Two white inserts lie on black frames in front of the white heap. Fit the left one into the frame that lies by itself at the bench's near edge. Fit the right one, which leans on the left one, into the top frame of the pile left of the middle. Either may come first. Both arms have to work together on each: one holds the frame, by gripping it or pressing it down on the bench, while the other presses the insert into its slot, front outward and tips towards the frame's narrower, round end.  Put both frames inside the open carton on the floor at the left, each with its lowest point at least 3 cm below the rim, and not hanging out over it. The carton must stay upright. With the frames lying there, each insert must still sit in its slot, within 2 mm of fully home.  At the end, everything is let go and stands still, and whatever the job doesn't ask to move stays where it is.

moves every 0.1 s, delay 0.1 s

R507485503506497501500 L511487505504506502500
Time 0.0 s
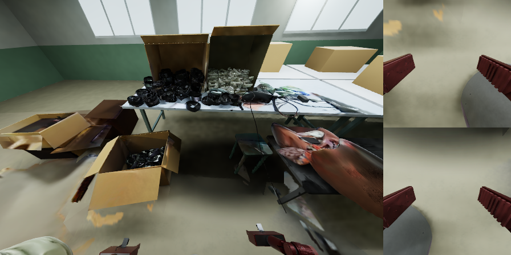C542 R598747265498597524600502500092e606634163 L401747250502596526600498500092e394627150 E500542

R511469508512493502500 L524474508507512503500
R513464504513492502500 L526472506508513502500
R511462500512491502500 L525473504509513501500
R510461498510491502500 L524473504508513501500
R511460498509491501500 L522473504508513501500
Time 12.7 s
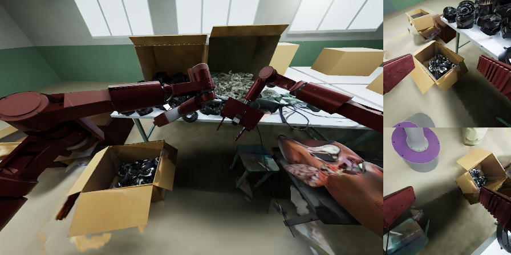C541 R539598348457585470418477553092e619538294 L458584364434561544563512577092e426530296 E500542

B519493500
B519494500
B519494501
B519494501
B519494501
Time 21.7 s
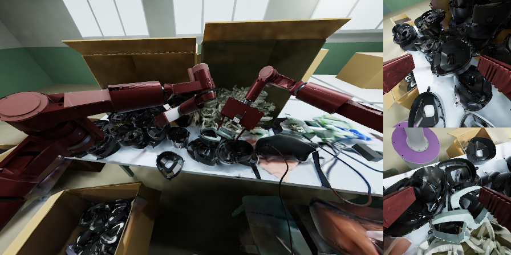C542 R541599344457585470419477554092e620539289 L460585360434561545563512576092e427531292 E500542

B519493501
B519493501
B519493501
B519494501
B519494501
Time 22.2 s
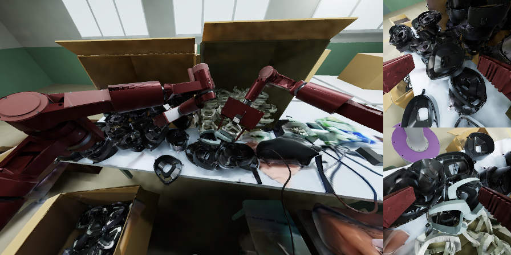C542 R544600344457585470419477554092e623540289 L463587360434561545563512576092e430532291 E500542

B519494501
B519494501
B519494501
B519494500
B519493501
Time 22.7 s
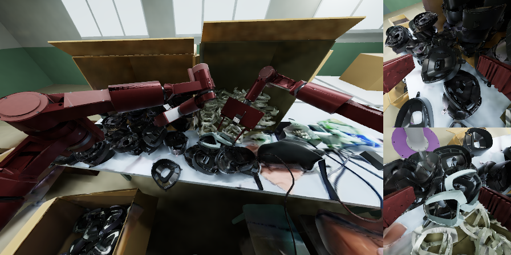C542 R541599345457585470419477554092e621539290 L460585361434561545563512576092e428531293 E500542

B519493501
B519493501
B519494501
B519494501
B519494501
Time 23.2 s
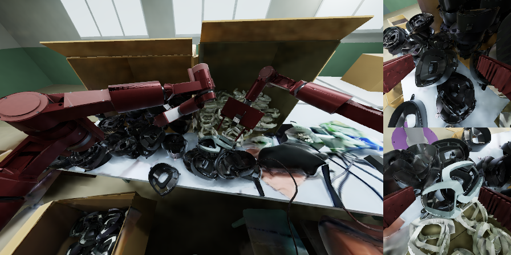C542 R541598344457585470419477554092e621538290 L461585361434561545563512576092e428530292 E500542

B519494501
B519494501
B519494501
B519493501
B519493501
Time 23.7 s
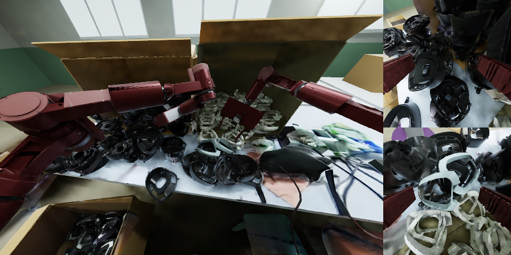C542 R540597346457585470418477553092e619537291 L459583361434561544563512577092e426529293 E500542

B515495500
B510496500
B505498500
hold
hold
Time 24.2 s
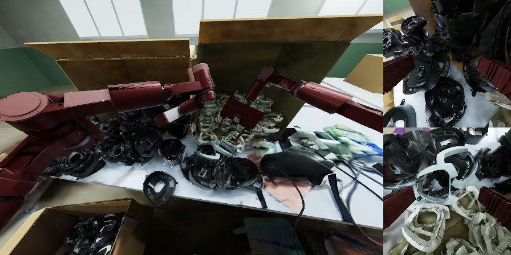C542 R542600343457585470419477553092e621539289 L461586359434561545563512576092e428531291 E500542

hold
R498503499500500500460 L496502497500500499460
R496506499500500501460 L492505495501501497460
R495508499500500501460 L490506494501502496460
R495508499500500500460 L488506494501502497472
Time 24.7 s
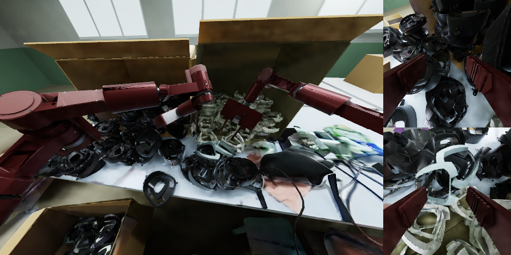C542 R541601343456585470419477554047e621540289 L459587358436562546565510576049e424531292 E500542

R495507499500501500478 L489506495501502497489
R495507499500501500493 L490506495501502496500
R495508499 L489506494501501496500
R494508499 L489507494501501497500
R495507499 L490506495501502497500
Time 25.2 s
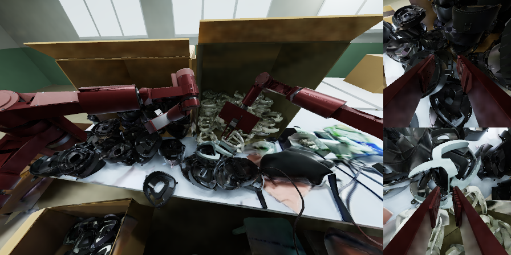C542 R539605343455585471420477555016e621543289 L454590355442565550567504574030e412532294 E500542

R496510500 L494509497
R497513501 L498512499
R498511501 L500511500
R498511501 L500512500
R497512502 L499513499
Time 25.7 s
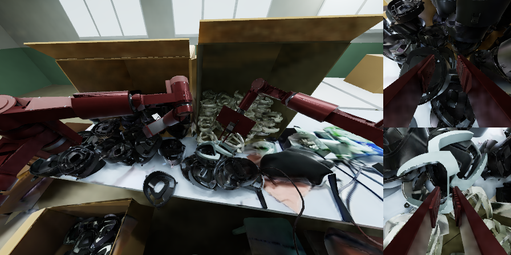C542 R537611343455585470420477555016e620545290 L452595354444566551568502573030e407534294 E500542

R498508501 L499509499
R499506501 L500507500
R498508501 L500508500
R498507501 L500507500
R499504500 L500505500
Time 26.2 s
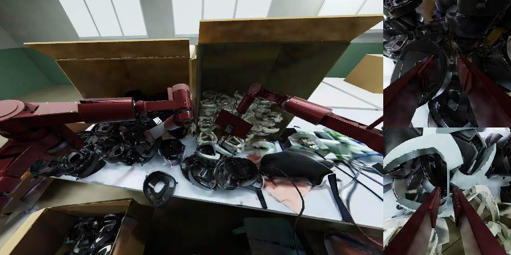C542 R536615344455585470420477555016e619548290 L452600354444566551569502573030e407537295 E500542

R500502500500500501484 L500502500500500500470
R500501500500500501484 L500500500500500500470
L500500500500500500488
L500500500500500500489
L500500500500500500489
R501491499 L500492499
R501483499 L500484498
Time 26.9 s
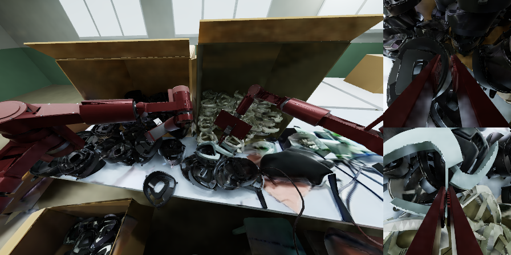C542 R535616344455584470420476555002e619548290 L451601354444566551568502573013e407537295 E500542

R503476496 L500478496
R505472493 L500474494
R508468489 L499470491
R510465486 L499467489
R513462483 L500465486
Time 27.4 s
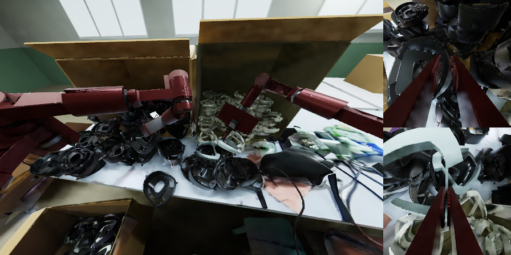C542 R538603340455584470419476554002e624542288 L451588350444566551569502573013e406531294 E500542

R515460479 L500463482
R509477488 L499478489
R503495498 L500494498
L500500501
hold
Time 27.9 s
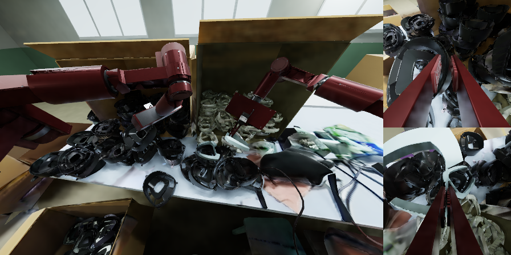C542 R543590334455584471420476554002e632535285 L452576345445566551569502573013e405524292 E500542

hold
L503503497500500498490e499502500
L510511490498499494490e498506501
L518521480497497488490e498511503
L526528469495495483490e496516504
L532531460493494480490e496521504
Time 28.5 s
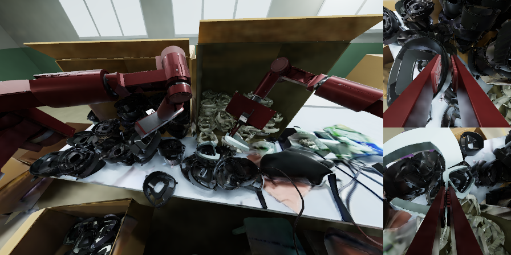C542 R543590334455584471420476554002e632535285 L456581340450572548567496575013e404526293 E500542

L534530453491492479490e495523504
L535526448489491479490e495525504
L533521445489489479490e495526503
L530515446488489481490e494525502
L525509450488490484490e496522501
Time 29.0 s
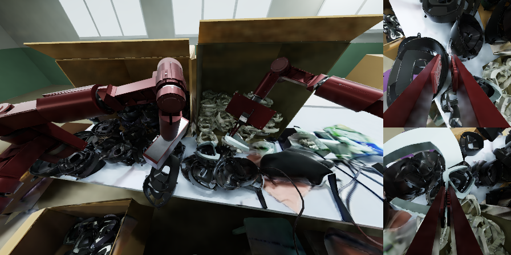C542 R543590334455584471420476554002e632535285 L475596311480595525546487588013e402540295 E500542

L520505457489490487490e496519501
L514502467491493491490e497515500
L507500481495496495490e498509500
L503500493498498498490e499503500
hold
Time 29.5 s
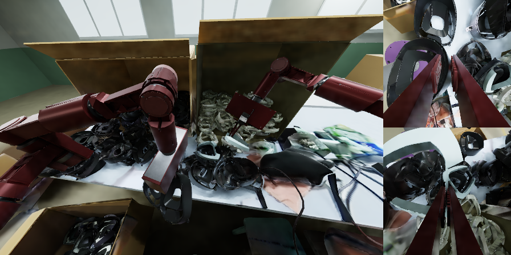C542 R543590334455584471420476554002e632535285 L483598294495599509532493594013e400547295 E500542

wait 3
Le499501500
L501502499500498499490e499503500
L503505498499495498490e499507500
L505507496498493497490e500510500
L506508495498492497490e500513500
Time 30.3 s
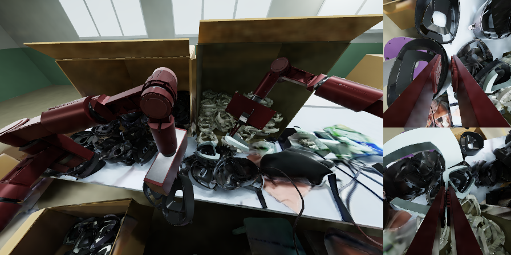C542 R543590334455584471420476554002e632535285 L484600293497600507527494596013e400550295 E500542

L507510494498490496490e501516499
L508512492498487496490e500518499
L509513491497486495490e501520498
L511514490495484494490e500524497
L512515489494482495490e501526497
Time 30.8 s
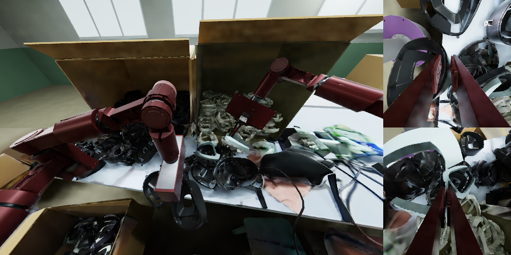C542 R543590334455584471420476554001e632535285 L488606289504600502502498600013e400559295 E500542

L512515488494482495490e501526496
L513515486494480494490e500529494
L514515485493479494490e500530493
L514515485491478494490e500531492
L514515485490476495490e500531490
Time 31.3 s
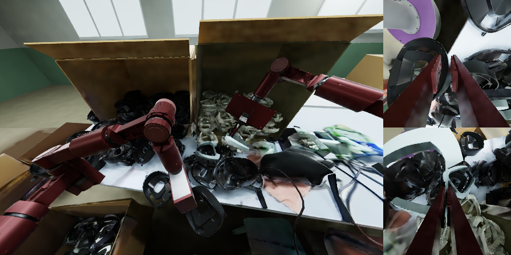C542 R543590334455584471420476554002e632535285 L495614282516599494464512592013e400574292 E500542

L514514484490476495490e501532489
L514513483489476495490e501533487
L514512484488475496490e501532486
L514512484487475496490e501531485
L515511484487475496490e500531483
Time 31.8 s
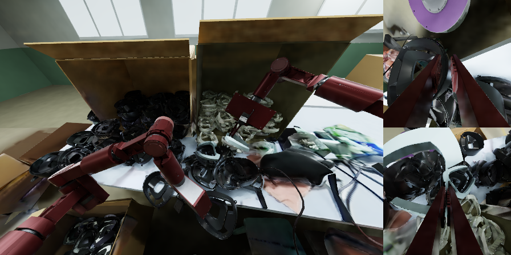C542 R543590333455584470420476554002e632535285 L503621274530594485427533560013e400591285 E500542

L514510484486475497490e501530482
L513508484485476497490e501530481
L512507485485476498490e501528480
L511507486485477498490e501527479
L511506487485477498490e500525479
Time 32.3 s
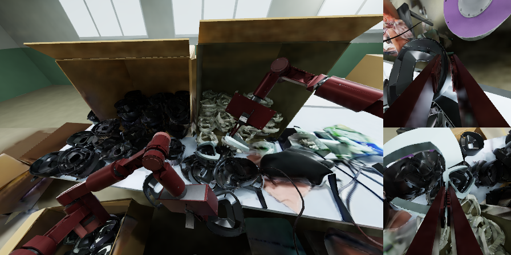C542 R543590333455584470420476555002e632535285 L509625267542588478412546514013e401605276 E500542

L510506488484478499490e501523479
L509505489485480500490e502521480
L509504490485481500490e502519480
L508503491486482500490e500518480
L506503492487483500490e500516481
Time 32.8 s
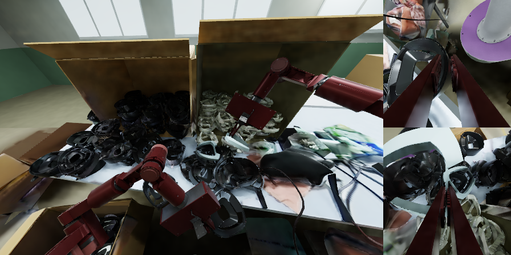C542 R543590333455584470420476555002e632535285 L515628260554580473418542460013e401618265 E500542

L506503493487485500490e499515482
L505502494489487500490e500512484
L504502495490489500490e500510486
L503502496492491500490e500508488
L502501497494492500490e500507490
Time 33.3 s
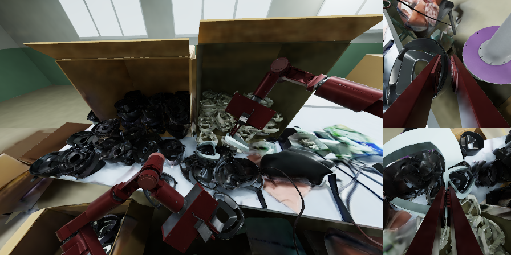C542 R543590333455584470420476555002e632535284 L518630257561574472432530433013e401625256 E500542

L502500498495494500490e500504493
L501500499497497500490e501502497
Le501501499
hold
hold
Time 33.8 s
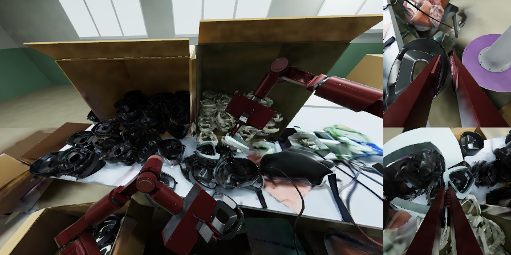C542 R543590333455584470420476555002e632535285 L519629256564572472438527427013e401627253 E500542

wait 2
Re499499500
R499500498499501499499e499500500
R498501496499502498499e499500500
R498502494498503497499e500500500
R498503492497504496499e499501500
R497503491497504496499e499501500
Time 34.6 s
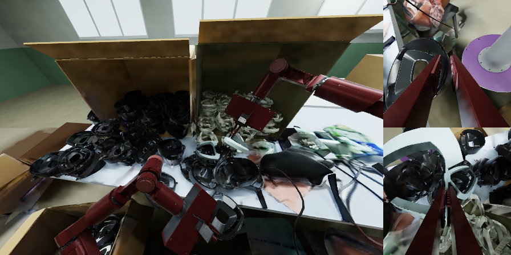C542 R542591332457585470421481559002e632536285 L519629256564572472438527426013e401627253 E500542

R496504489497505495499e499501500
R496504487496507493499e499501501
R496504486496507493499e499501501
R495505484496508493499e499501501
R496506483496509492499e499502501
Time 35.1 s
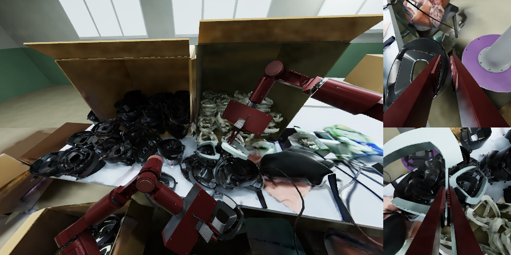C542 R540594325463587469428495569002e631536285 L519629256564572472438527426013e401627253 E500542

R496506483496509491499e498502501
R496506482496510491499e498502501
R496506481497511491499e499502501
R497506481497511490499e499502501
R497506481498511490499e498502501
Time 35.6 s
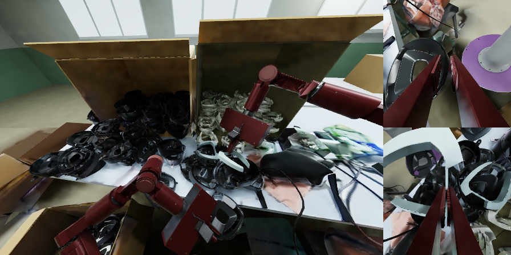C542 R538597316471590468442510581002e631538285 L519629256564572472438527426013e401627253 E500542

R497506480498512490499e499502501
R498505480499513490499e499502501
R499506480500513490499e499503501
R499506481500513491499e499503501
R499506481500514491499e499502501
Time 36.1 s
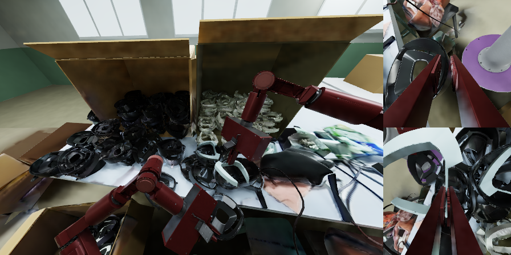C542 R537601304483594471471523593002e630539286 L519629256564572472438526426013e401627253 E500542

R499505481501514491499e498502501
R500505482502514492499e499502501
R501505482502514492499e499502501
R501504483502514493499e498503501
R501504484503514493499e499503501
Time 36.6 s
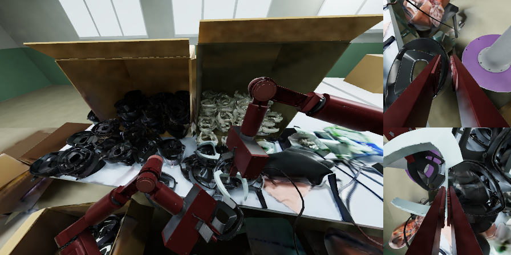C542 R537604294491597477503523597002e630541286 L519629256564572472438526426013e401627253 E500542

R501504485504514494499e498502501
R501504485504514495499e499502500
R501504486504514495499e499502501
R501503487504513496499e498502501
R502503488504512497499e499502500
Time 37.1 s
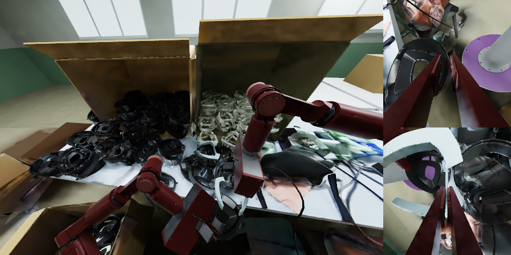C542 R537606286497599486532515593002e629542286 L519629256564572472438526426012e401627253 E500542

R502502489504512497499e499502500
R501502489504511498499e498502501
R501502490504510498499e499502500
R501502491503510499499e499501501
R500502492503509499499e500501500
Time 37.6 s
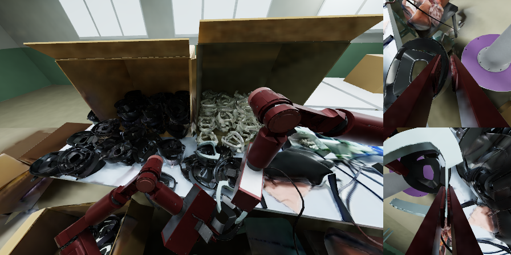C542 R539607281500600494553505584002e629543287 L518630255563572472438526426012e401627253 E500542

R500501494503508499499e499501501
R500500494503507500499e500501500
R501500495502505500499e501501500
R501501497501504500499e500501500
R500501498501503500499e500500500
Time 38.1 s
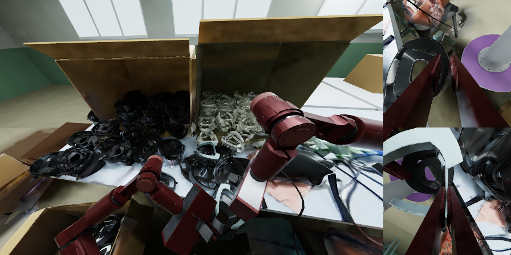C542 R539608277500600498564502577002e628544287 L518629256563572472438526426012e401627253 E500542

Re500500500
Re500500500
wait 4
R496516498502500498499e492503503
R490546492506498496499e477510508
R489551490506496496499e475512508
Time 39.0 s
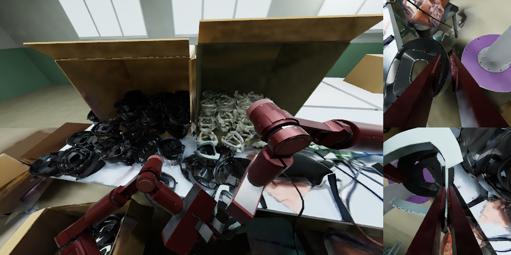C542 R538614276502600502566498575002e626545288 L518629256563572472438526426012e401627253 E500542

R495525494503497498499e486506504
R498504499
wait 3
R501501500
R501502501
R500502501
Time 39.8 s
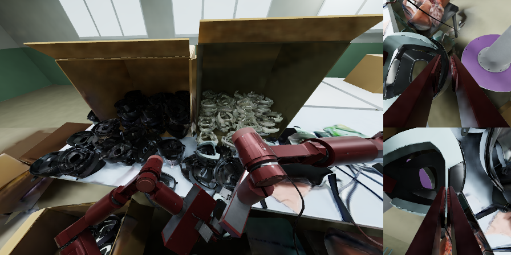C542 R535624274504600506563493578002e620548290 L518629256563572472438526426012e401627253 E500542

R500502501
R500502501e500492500
R501502501e499491500
R501502501
R500502500
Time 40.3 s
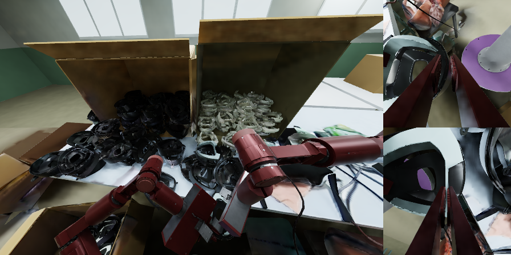C542 R535625274504600506563493578002e621546290 L518629256563572472438526426012e401627253 E500542

R500502501
R501502501
R501502501501500500499e499492500
R500502501e498490500
R500502501
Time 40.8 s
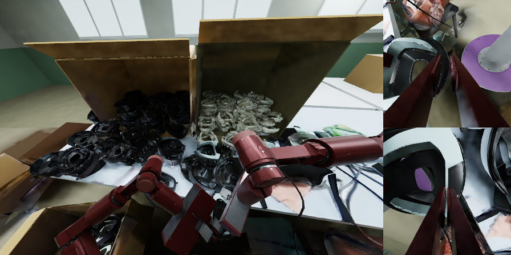C542 R536626275504600507563492578002e621545289 L518629256563572472438526426012e401627253 E500542

hold
hold
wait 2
R500500499501500499499
R500500499502500498499
R499500500
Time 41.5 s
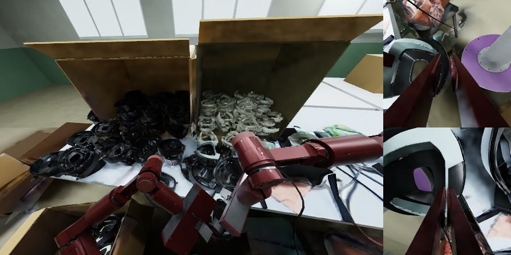C542 R536627275505600507563491577002e620544289 L518629256563572472438526426012e401627253 E500542

R500501500
R500502500e496492501
R500503500e495491501
R500502501
R500502500
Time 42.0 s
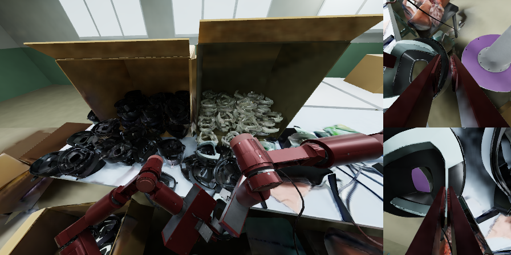C542 R536628275505600508563490577002e619542290 L518629256563572472438526426012e401627253 E500542

R500503500
R500503500
R500502500
R500502500e495492501
R500502500e495491500
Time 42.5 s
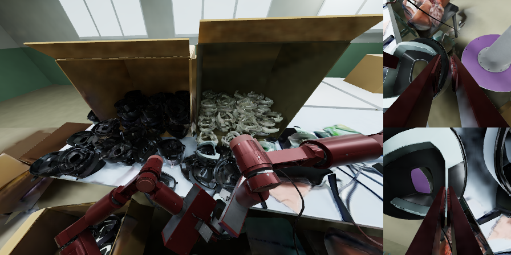C542 R536629275505600508563491577002e619542290 L518629256563572472438526426012e401627253 E500542

R500502501
R500503500
hold
hold
hold
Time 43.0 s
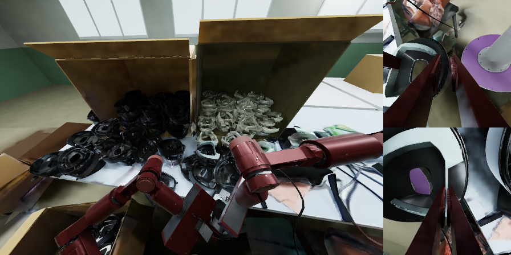C542 R536630275505600508563491577001e619541290 L518629256563572472438526426012e401627253 E500542

hold
hold
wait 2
R500500501500500499514
R500500500500500499510
hold
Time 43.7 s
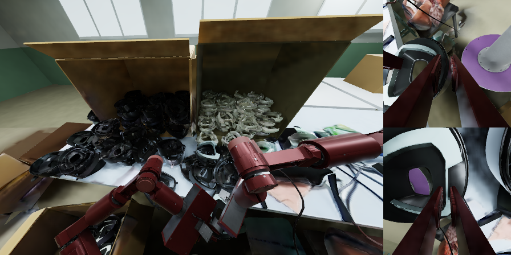C542 R536630275506599508563490577011e618540290 L518629256563572472438526426012e401627253 E500542

hold
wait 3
R500494500
R500489500
R503492505
R507496510
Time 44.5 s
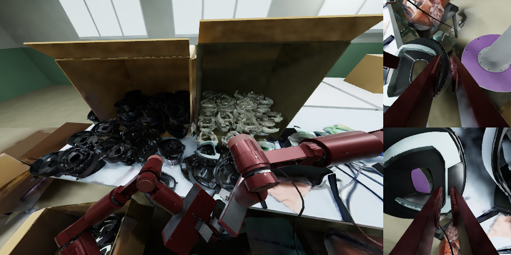C542 R536628275507599508563489577011e618539290 L518629256563572472438526426012e401627253 E500542

R506498508
R502503503e503493498
R500507501e500495499
R500506501
R500504500
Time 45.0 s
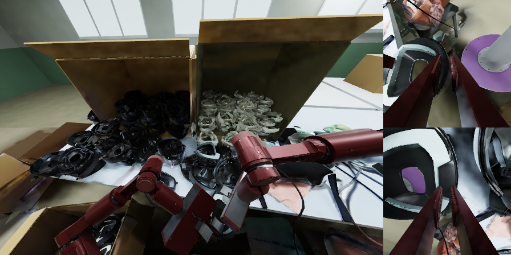C542 R538628277507599508563489577011e620537289 L518629256563572472438526426012e401627253 E500542

R500503500
R500503500
R500504500
R500504500e500494499
R500504500e499493499
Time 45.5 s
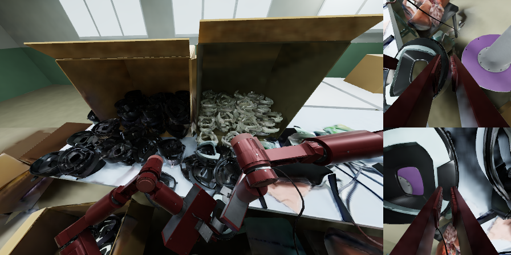C542 R538630278507599509563489577011e620538289 L518629256563572472438526426012e401627253 E500542

R500503501
hold
R500501499
hold
R499500499
Re499493499
Re498492499
hold
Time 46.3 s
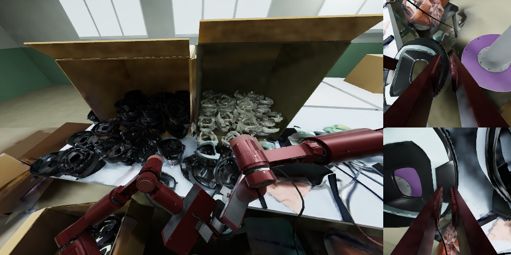C542 R538631278507599509563489577010e619535289 L518630256563572472438526426012e401627253 E500542

R499500499
hold
R499501499
hold
R499500499e499492499
Re498491499
R499500499
hold
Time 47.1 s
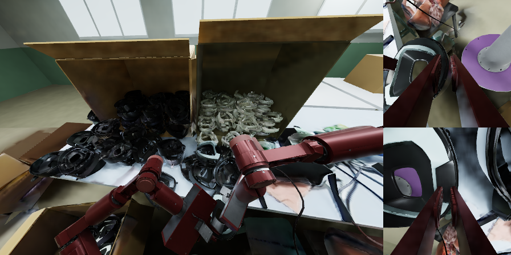C542 R538631278507599509563488577010e618533289 L518630256563572472438526426012e401627253 E500542

R499501499
R499501499
R499500499
R498500499
R498501498e498493499
Re499492499
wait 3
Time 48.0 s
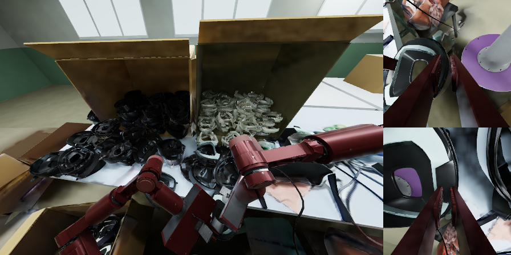C542 R538631278508599509563488577010e617530289 L518630256563572472437526426012e401627253 E500542

R499488500
R499476500
R499472500
R499473500
R499485500
